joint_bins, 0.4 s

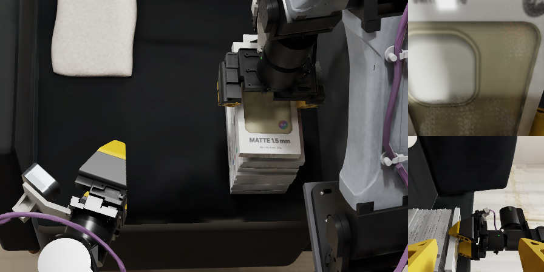R joints 125 189 134 53 57 -90, -253 389 221, 37 93 -1, -1 1 100, 66. L joints 96 131 50 -11 -2 10, -38 493 158, -3 -2 -100, 100 -6 -3, 85. Camera -276 10 1229, 13 37 -92, 99 -9 10

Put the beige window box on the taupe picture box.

128 128 128 128 128 128 183 127 128 128 129 127 127 204
